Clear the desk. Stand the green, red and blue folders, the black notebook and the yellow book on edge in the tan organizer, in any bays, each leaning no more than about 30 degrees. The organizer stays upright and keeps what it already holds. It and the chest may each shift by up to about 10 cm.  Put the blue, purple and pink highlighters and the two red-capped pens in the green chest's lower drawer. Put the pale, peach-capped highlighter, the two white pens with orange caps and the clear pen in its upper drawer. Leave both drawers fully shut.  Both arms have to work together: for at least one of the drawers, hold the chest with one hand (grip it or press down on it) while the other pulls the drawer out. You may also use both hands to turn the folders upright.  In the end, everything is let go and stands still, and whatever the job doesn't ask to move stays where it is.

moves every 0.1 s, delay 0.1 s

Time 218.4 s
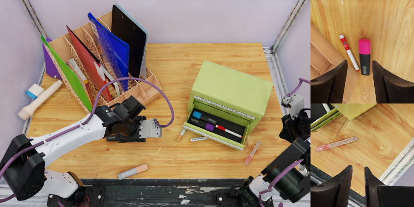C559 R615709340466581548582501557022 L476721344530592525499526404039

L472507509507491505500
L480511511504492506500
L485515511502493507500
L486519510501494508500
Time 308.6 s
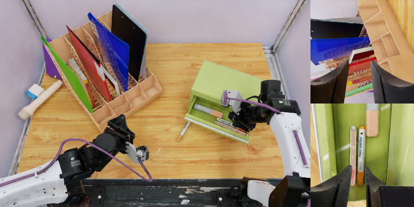C559 R572706352453580537542484589023 L474696345550536579488593465035

R484465486499490494500
R480480486499486490500
R479485489502483488500
R479489493505481486506
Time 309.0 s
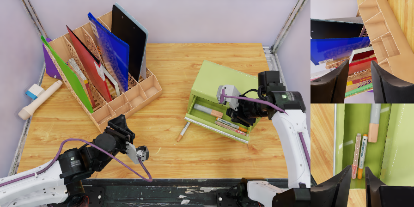C559 R566695349452582532530481593023 L474696345550536579488593465035

R479492496507480486506
R477496498508479487506
R477498499509478488500
R475504499510477490500
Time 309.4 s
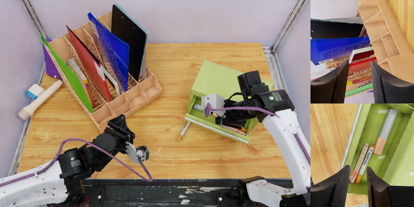C559 R557694345456586524507476597029 L474696345550536579488593465035

R472509500510477492500
R470517499510476493500
R468523498509475494500
R468525500509475494500
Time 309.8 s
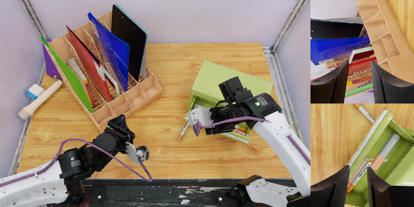C559 R549697342456588520484471594030 L474696345550536579488593465035

R467524503510475495500
R468526507511476494500
R469530510511477492500
R473531514512478490500
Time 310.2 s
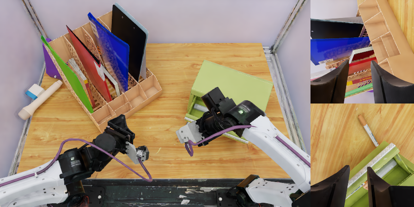C559 R538705339457589513456467584030 L474696345550536579488593465035

R475531518513479488500
R479531522514480487500
R481532524515480486500
R484533525515481485500
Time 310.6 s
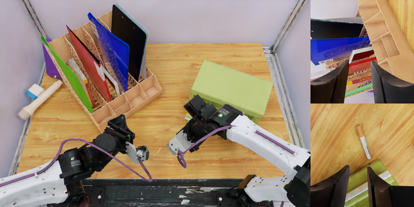C559 R531715341465593512436467570030 L474696345550536579488593465035

R486530524515483486500
R488524521513486488500
R492520517509490491500
R495517513505493492500
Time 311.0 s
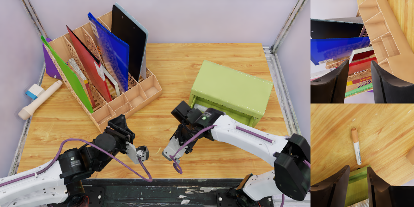C559 R527723345474595516423470556030 L474696345550536579488593465035

R497517510503496493500
R498517507501497494500
R497514506501497495500
R497512506501497496500
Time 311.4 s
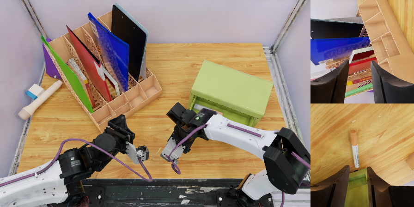C559 R526727347479596517419474552030 L474696345550536579488593465035

R497512506500497496500
R497512506500497496500
R497509505501497496500
R497505506502498497500
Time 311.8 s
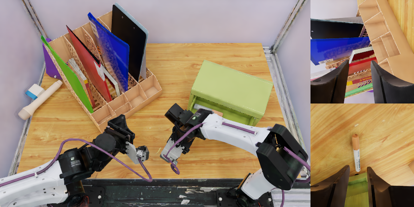C559 R526731347482597515418477552030 L474696345550536579488593465035

R496502506502498498500
R496501506
R496501505
R496500505
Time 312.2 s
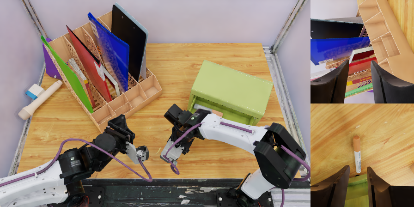C559 R526732347484598515417478551030 L474696345550536579488593465035

R496499505
R496497505
R496497504
R498498502
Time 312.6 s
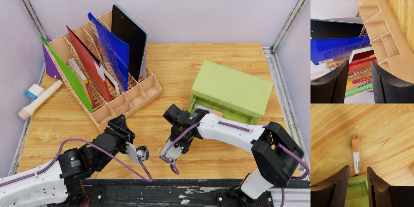C559 R526732348484598515416479550030 L474696345550536579488593465035

hold
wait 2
R501510499498500498500
R501517499496501496500
R501522499495501494500
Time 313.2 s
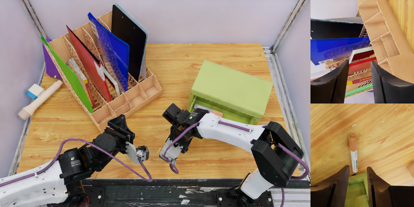C559 R525733349485598516416479550030 L474696345550536579488593465035

R500517499496501496500
R499511501497501497500
R499507501498501498500
R499508501498501498500
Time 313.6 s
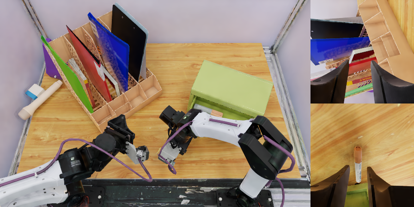C559 R526738348490599511415486550030 L474696345550536579488593465035

R501508499498501498500
R501508499497501498500
R501508499498501498500
R500509500497501497500
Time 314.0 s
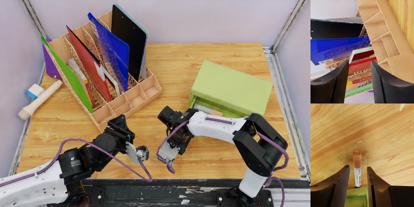C559 R525741349492599509415489551030 L474696345550536579488593465035

R501507499498501498500
R501503499
R502500498
R503500498
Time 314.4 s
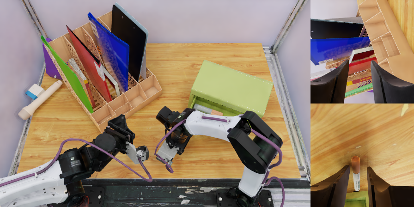C559 R525743349494599508414491551030 L474696345550536579488593465035

R502500498
R502500498
R502500498
R502500498
R502500498
R502500498
R502500498
R502500498
R502500498
R502500499
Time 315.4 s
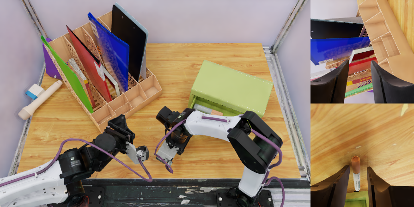C559 R525743349494599508415491551030 L474696345550536579488593465035

hold
R501500499499500500470
R501500499499500500470
R501500499499500500482
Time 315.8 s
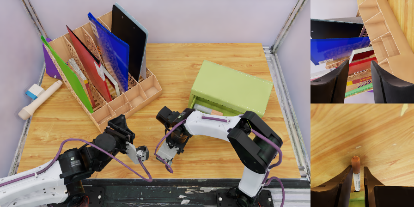C559 R525743349494600508415491551016 L474696345550536579488593465035

R501499500500500500489
R500499500500500500489
R500499500500500500489
R500493498500508502490
R500487497499516504490
R501483495500523505490
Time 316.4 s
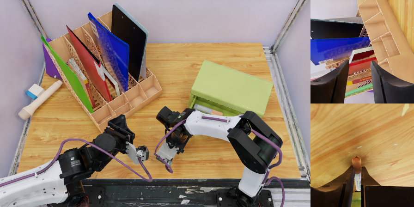C559 R525743349494600507416491554013 L474696345550536579488593465035

R499480494500526506490
R497482494502528507490
R497485493502529507490
R498487493503530506490
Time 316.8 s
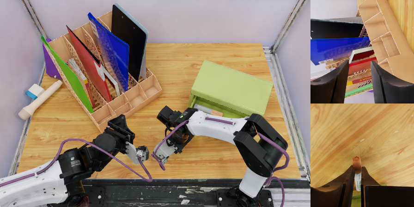C559 R527739346493599508431489572013 L474696345550536579488593465035

R500489493503531505490
R502490493503531505490
R504491493503531504490
R505492493504531504490
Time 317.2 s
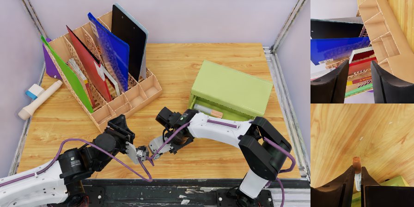C559 R527737344491599511450486586013 L474696345550536579488593465035

R506492493504532503490
R507493493503532503490
R509494494503532502490
R510493495503531502490
